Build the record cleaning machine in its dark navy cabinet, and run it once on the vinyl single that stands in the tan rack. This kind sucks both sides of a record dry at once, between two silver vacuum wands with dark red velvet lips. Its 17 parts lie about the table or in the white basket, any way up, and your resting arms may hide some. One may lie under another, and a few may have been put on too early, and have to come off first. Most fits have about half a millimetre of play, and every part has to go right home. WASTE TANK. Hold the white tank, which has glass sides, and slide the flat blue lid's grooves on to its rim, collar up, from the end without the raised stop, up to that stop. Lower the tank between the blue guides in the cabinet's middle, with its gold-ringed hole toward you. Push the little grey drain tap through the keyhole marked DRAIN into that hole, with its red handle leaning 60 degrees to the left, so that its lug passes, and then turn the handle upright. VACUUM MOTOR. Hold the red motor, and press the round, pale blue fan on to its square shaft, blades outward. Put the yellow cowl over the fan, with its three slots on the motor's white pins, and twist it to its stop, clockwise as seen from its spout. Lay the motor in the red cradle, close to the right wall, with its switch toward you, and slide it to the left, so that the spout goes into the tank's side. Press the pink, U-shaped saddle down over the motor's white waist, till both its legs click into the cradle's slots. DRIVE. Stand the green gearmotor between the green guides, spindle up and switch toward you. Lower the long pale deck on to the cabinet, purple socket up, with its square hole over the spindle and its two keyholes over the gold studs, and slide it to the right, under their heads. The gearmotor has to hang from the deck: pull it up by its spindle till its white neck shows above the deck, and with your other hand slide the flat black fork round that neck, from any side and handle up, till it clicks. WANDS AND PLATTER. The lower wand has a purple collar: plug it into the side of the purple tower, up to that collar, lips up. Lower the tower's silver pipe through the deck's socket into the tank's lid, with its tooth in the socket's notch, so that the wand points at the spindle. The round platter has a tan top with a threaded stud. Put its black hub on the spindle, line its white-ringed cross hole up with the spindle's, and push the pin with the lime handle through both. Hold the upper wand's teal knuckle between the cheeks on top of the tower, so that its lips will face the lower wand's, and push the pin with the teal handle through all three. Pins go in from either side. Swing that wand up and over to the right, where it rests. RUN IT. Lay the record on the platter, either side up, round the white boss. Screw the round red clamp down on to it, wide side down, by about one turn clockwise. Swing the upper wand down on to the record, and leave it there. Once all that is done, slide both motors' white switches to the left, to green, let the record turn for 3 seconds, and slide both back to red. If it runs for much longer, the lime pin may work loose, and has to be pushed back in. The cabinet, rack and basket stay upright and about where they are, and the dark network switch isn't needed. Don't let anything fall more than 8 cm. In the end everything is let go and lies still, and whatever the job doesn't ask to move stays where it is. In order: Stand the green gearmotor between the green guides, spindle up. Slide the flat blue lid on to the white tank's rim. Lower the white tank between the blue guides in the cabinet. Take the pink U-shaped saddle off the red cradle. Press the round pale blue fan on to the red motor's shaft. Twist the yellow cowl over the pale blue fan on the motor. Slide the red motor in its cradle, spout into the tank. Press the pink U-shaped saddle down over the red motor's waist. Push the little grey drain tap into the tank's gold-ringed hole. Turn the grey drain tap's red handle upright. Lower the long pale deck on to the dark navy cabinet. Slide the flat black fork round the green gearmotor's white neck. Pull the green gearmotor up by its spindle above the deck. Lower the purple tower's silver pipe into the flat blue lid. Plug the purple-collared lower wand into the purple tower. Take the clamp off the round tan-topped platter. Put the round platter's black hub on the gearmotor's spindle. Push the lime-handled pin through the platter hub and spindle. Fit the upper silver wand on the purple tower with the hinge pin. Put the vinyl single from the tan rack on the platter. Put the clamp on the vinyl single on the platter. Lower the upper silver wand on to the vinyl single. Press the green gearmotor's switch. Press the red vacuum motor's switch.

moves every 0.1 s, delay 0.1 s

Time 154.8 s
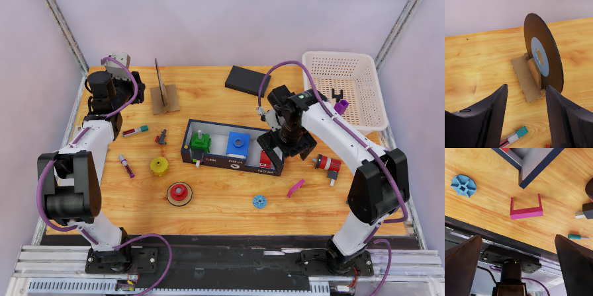C559 R545705363496600505588501548084 L432690425520527594598497480044

R445500537499542498500
R444511540500541498500
R445518542501539499500
R453530536501533499500
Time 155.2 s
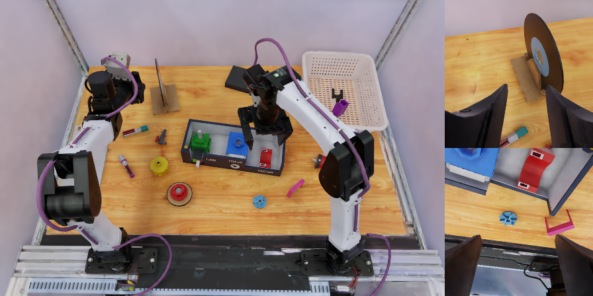C559 R527701376496599509599503515084 L432690425520527594598497480044

R461539531501527499500
R472544522500521498500
R476545520501516498500
R482538517502511498500
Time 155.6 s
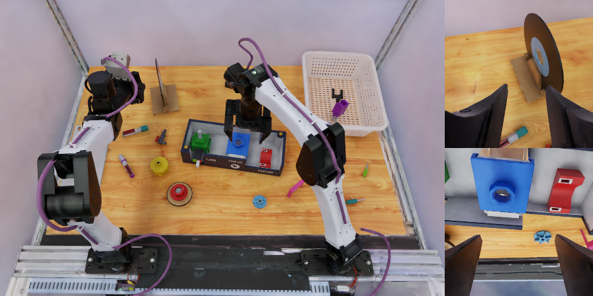C559 R517708384498600510600503493084 L432690425520527594598497480044

R486530514502507498500
R490521511502504498500
R492516509503503498500
R494514507502502498500
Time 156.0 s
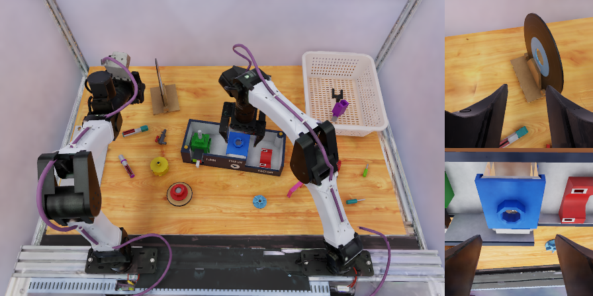C559 R513715386499600509599502485084 L432690425520527594598497480044

R495514506
R496514505
R496514506
R496513505
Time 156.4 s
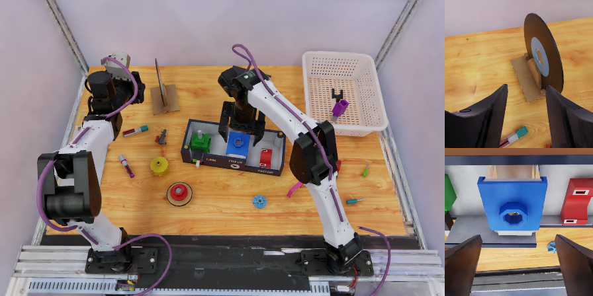C559 R513716386500600510599502483084 L432690425520527594598497480044

R497509504
R498503503
R500498502
R501497501
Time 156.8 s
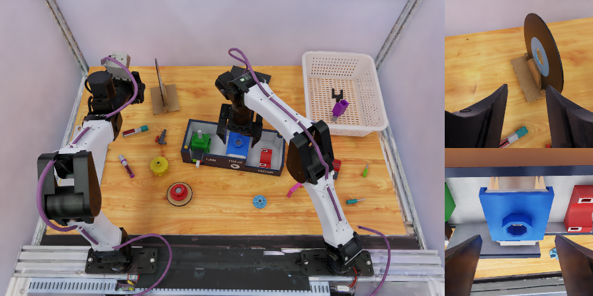C559 R512719387501599510599500483084 L432690425520527594598497480044

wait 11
R500503501501500501500
R499506503
R499512504
R499513506503500501500
